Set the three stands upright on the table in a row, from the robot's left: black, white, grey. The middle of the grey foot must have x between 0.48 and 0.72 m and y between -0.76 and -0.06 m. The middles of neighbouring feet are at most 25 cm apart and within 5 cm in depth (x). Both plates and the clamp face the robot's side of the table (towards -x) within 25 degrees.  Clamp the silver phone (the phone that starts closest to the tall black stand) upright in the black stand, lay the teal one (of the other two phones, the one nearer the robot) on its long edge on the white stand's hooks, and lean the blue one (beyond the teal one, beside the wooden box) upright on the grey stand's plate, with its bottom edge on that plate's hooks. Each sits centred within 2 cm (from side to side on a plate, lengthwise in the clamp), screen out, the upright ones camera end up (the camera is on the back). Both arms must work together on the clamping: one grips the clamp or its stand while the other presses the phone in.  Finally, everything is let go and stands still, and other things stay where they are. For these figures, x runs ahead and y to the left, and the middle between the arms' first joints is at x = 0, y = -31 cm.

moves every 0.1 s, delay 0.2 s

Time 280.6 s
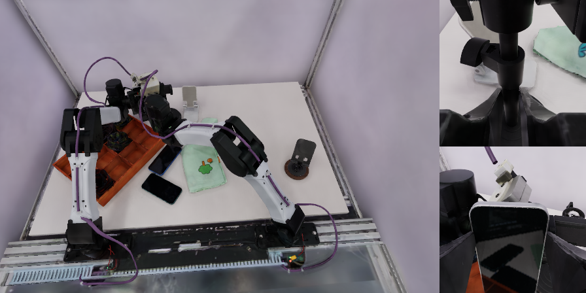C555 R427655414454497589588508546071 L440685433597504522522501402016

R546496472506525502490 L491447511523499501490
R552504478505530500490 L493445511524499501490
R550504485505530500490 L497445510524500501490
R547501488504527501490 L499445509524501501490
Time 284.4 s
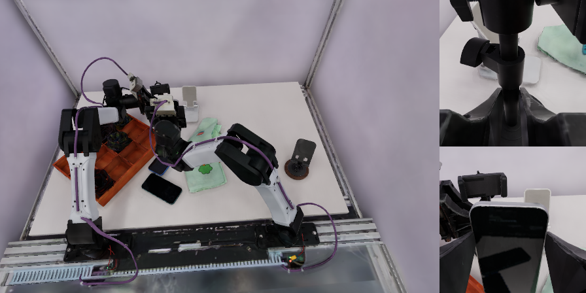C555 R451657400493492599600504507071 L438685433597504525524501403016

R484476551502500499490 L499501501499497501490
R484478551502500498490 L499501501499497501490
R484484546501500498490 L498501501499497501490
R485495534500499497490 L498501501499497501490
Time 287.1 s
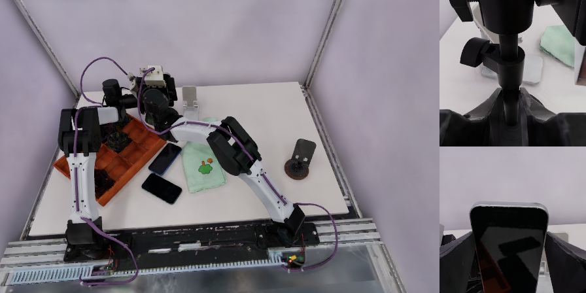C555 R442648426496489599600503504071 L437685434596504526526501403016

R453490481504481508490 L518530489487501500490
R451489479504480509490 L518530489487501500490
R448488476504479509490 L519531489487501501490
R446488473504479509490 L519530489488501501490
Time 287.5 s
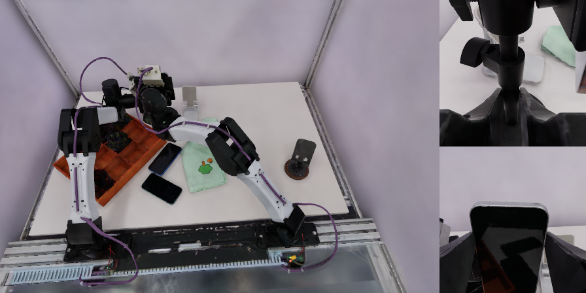C555 R440648426495488599600504505071 L437685435596505527527501404016

R444487470504478510490 L520530489488501501490
R448488471504479509490 L520530489487501501490
R453488472503481508490 L520530489487501501490
R457488472503482508490 L520530489487501501490
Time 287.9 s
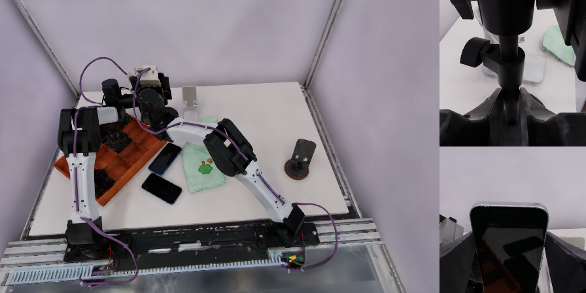C555 R436648426492487599599506509071 L437685435596505527527501404016

R459488472503483508490 L520530489487501501490
R460489472503483508490 L520530489487501501490
R460489472502484508490 L520530489487501500490
R462489473502484508490 L520530489487501500490
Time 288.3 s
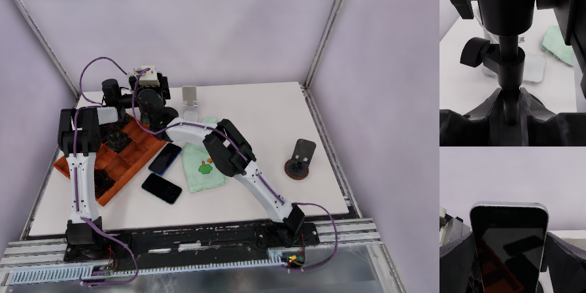C555 R435647426490486599599506511071 L437685435596505527527501404016

R464489475502485507490 L520530490487501501490
R464489475502485507490 L520530490487501501490
R464490476502481508490 L521530488487502500490
R464492477502476508490 L522530487487503500490
R464492478503472509490 L523529485487504500490
R465492478503468510490 L524529484488505500490
R468491480503468509490 L527528481488507500490
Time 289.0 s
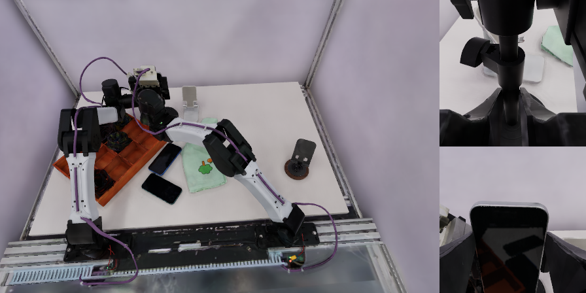C555 R434648426488486598599507513071 L436685434596504527527501404016

R470490482502468508490 L529527478488509499490
R471490482502472507490 L532526475488511499490
R472490483502475507490 L534526471488513499490
R481493488501482506490 L533524469489515499490
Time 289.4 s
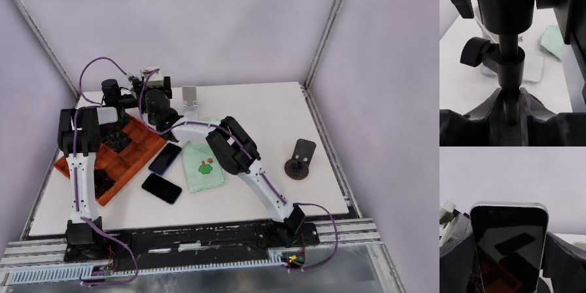C555 R434649426477485596596509525071 L436685434596504526526501403016

R490496494500486505490 L532522467489516498490
R499499499500490503490 L531520464490518498490
R507502505499493501490 L529518462490519497490
R511503508499497500490 L527516462491518497490
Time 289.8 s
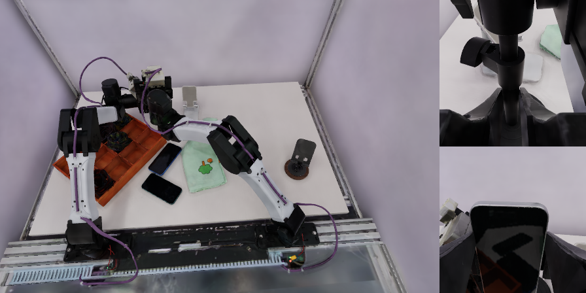C555 R434649426474485595596510527072 L436685434597505526526501403016

R515504511498501499490 L525515463491518496490
R520506514498504498490 L523514464491517496490
R525508517497507497490 L520512464491517496490
R523507514497507497490 L514509474493511497490
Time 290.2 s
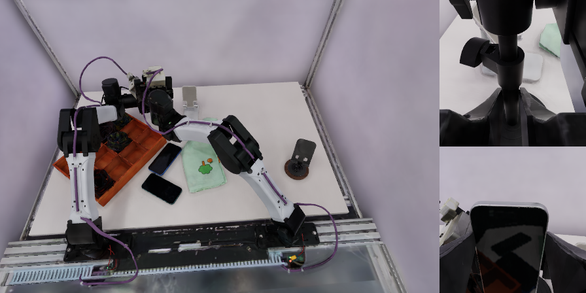C555 R434649426474485595595510528072 L436685434597505525525502403016

R521505511497506497490 L508506483495506498490
R518504507497506497490 L502503493497501499490
R519503507497506497490 L496500502498496499490
R520503507497506497490 L497500502498496500490
R519503507498506497490 L499501500498497500490
R518501507498505497490 L501501500498498500490
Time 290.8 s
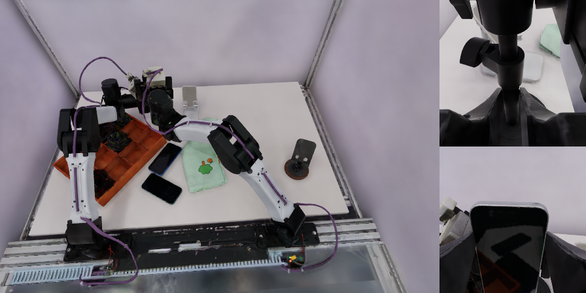C555 R434649426474485595596510528072 L436685434597505525525502403016

R518501507498505497490
R518501507498505497490
R518501507498505497490
R518501506498505497490
R517501506498505498490
R514501505498505498490
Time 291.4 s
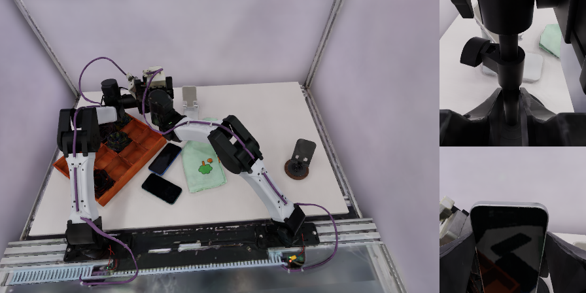C555 R435649426474485595596510528072 L436685434597505526526501403016

R513501505499505498490 L501501500498498500490
R512501505499505498490 L500501501498497500490
R511501505500505498490 L500501501498497500490
R511501505500505498490 L499501501498497500490
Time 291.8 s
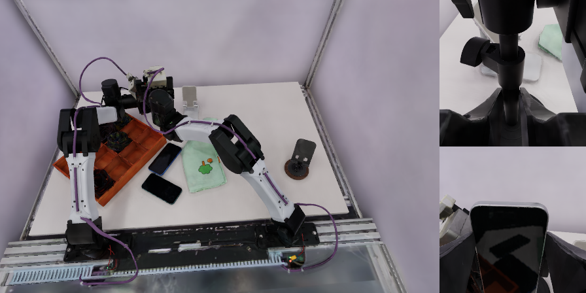C555 R435650426473486595595510529072 L436685433597505525525501403016

R510500505500505498490 L499501502498497500490
R510500505500505498490 L499501501498497500490
R509500505500505498490 L498501502498497500490
R509500505500504498490 L498501502498497500490
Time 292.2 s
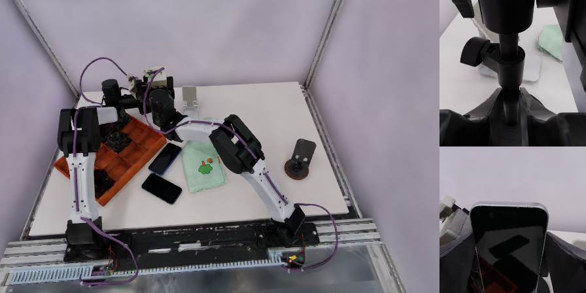C555 R435650426473487595595509528072 L437685433597504525525501403016

R508500504500504498490 L498501502498497500490
R507500504500504499490 L498501502498497500490
R507500504500503499490 L497501502498497500490
R506500504500503499490 L497501502498497500490
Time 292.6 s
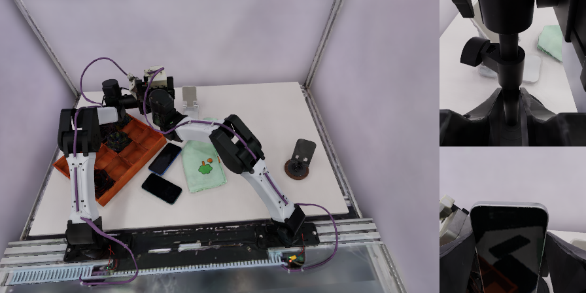C555 R436650426474487596596509528072 L437685433597504525525501403016

R506500504 L496501502498497500490
R505500504 L496501501498497500490
R493498498501497502490 L496501501498497500490
R481496492501491505490 L496501502498497500490
R478496490501489506516 L496501502498497501490
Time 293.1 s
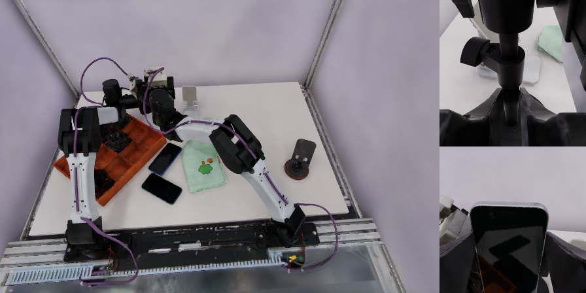C555 R436650426474487596596509527072 L437685433597504525525501403016

R475496489501488506516 L496501501498497501490
R475496489501488506515 L496501502498497501490
R474496488501488506500 L496500502499497501490
R474493486502489507500 L496500502499497501490
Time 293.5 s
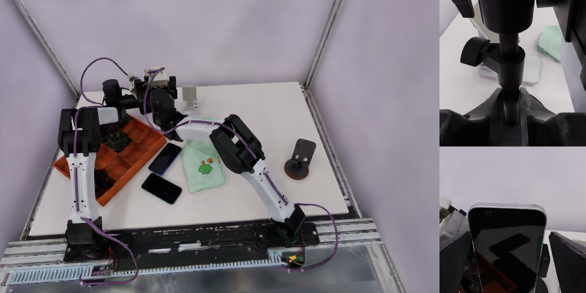C555 R437650426475487596596509526085 L437685433597504525525501403016

R475490485503490508500 L496500502499497501490
R478489475503490509500 L496500502499497501490
R480487465503490510500 L496500502499497501490
R489495451498490508500 L496500502499497501490
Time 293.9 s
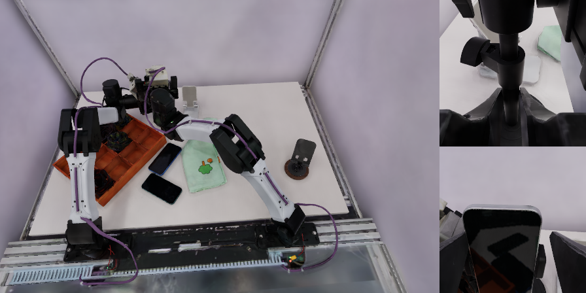C555 R437650427477487596596509525086 L437685433597504525525501403016

R497501442493491507500 L496500502499497500490
R516509441487494506500 L499489501503500500514
R527515444483495506500 L503478499508502500512
R540524448479497505500 L505469500512504500511
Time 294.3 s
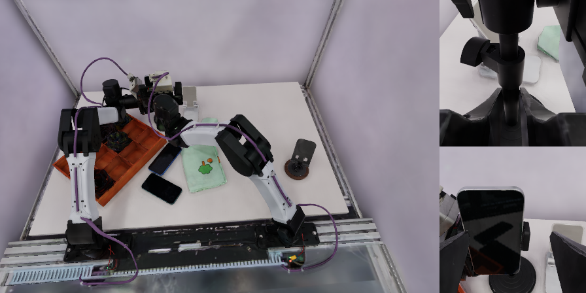C555 R444650417479491597597508522086 L437685433597504525525501403016

R547532452477499505500 L507457501517505500500
R549538452474499504500 L506459499516506500500
R550543453472498503500 L505462497515508500500
R554545455471499503500 L493453502515503500500
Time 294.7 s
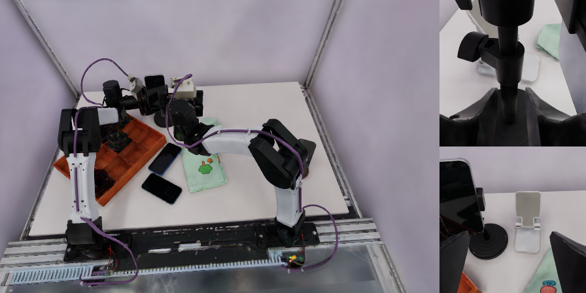C555 R465650402486506599599510513086 L437686433597505525525500403027

R557546455470501503500 L482442509517499501500
R555546453470501503500 L460430510517490501500
R553547452469500503500 L443417508517482501500
R553548452468499502500 L433405500519477502500
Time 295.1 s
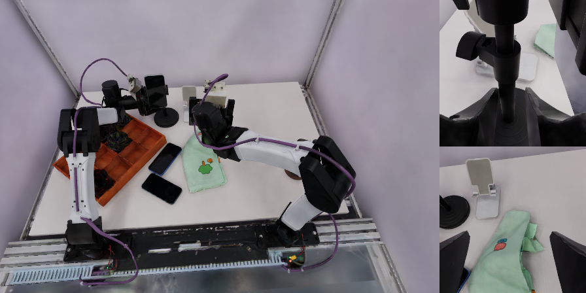C555 R491652391497524597599511501086 L435686433597504525525500403027

R553547452468498501500 L431398493522474503500
R550546453468497501500 L452427467517481507500
R548544453468496503500 L473462443510489509500
R546542456469495504500 L499486427507499518540
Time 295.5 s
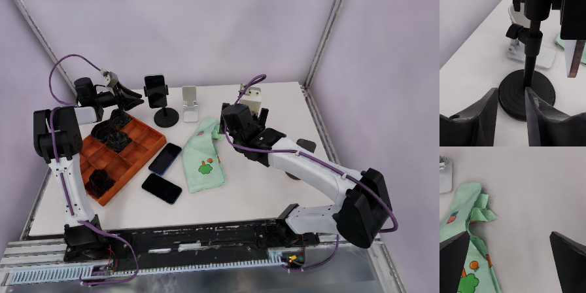C555 R517655380507542591599508489086 L415673431589504546546502411027

R544539458470494505500 L513495425507506526540
R546532468476495504500 L524490435512513535540
R548524477481497504500 L531489438514519541521
R551523488484502501500 L540498437511524544516
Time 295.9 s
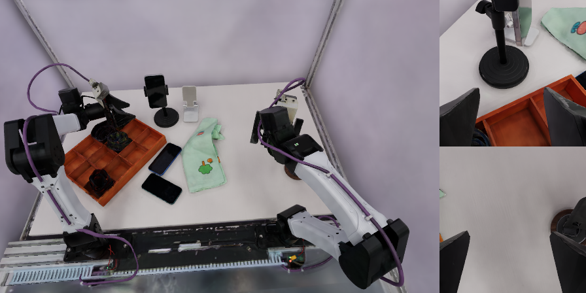C555 R543659369517557581597504477086 L411672410585517550550505414068

R552524496487506499500 L543501436509527546506
R530533502486501501500 L542502433508526545500
R511541507486497504500 L539501433507524543500
R490533514490492508500 L540504430506524541500
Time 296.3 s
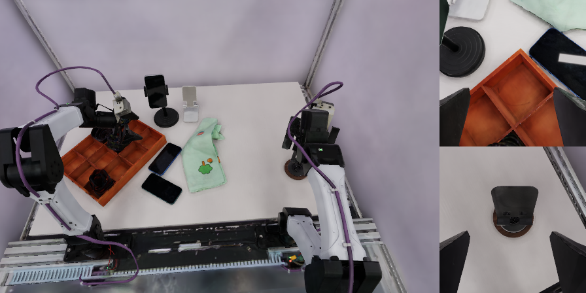C555 R569661361536562569591493459086 L424677391581549531525519405086

R481522518496491510500 L540508429504523540500
R479511519501492511500 L543510430504524537500
R479508519502493511500 L545510430504525534500
R479508518502494511500 L539515440504522529500
